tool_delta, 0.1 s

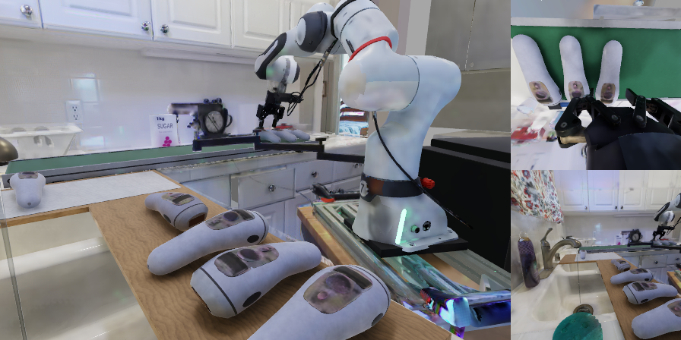R 57 118 1440, -21 96 19, -80 -5 -60, 76. Camera 237, 0 22 97, 100 0 0

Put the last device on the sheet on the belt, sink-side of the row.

R504502483499503500501
